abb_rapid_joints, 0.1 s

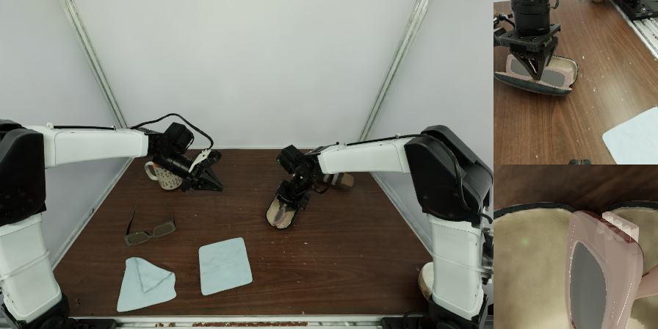R joints 36 119 83 -40 -8 65, 342 -125 34, 12 24 -96, -46 -85 -26, 15. L joints -27 111 83 -41 58 64, 310 85 169, -21 -85 -49, -97 23 1, 0. Camera -87 6 580, 77 0 -63, -1 -100 0
T_ROB_R: MoveAbsJ [36.4,118.9,82.9,-40.2,-7.6,65.3], vmax, fine, tool0;
T_ROB_R: g_MoveTo 14.6;
T_ROB_L: MoveAbsJ [-26.7,110.6,83.0,-40.6,58.2,64.1], vmax, fine, tool0;
T_ROB_L: g_MoveTo 0.0;

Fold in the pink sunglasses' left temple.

T_ROB_R: MoveAbsJ [36.5,118.7,82.4,-39.8,-7.5,65.4], vmax, fine, tool0;
T_ROB_R: g_MoveTo 13.7;
